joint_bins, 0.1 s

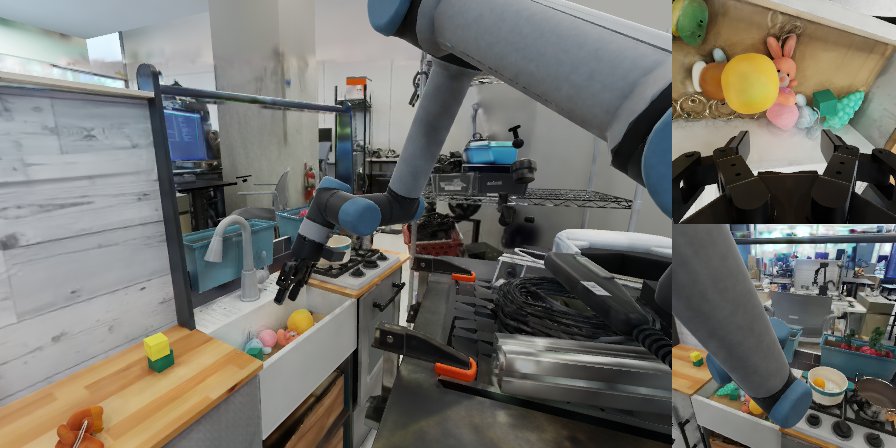R joints -214 -31 96 -159 -64 -215, 675 -157 19, 30 32 -90, -10 95 31, 63. Camera 260 453 373, 41 -88 -23, -91 -42 0

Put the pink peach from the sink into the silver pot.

129 131 126 126 128 129 157
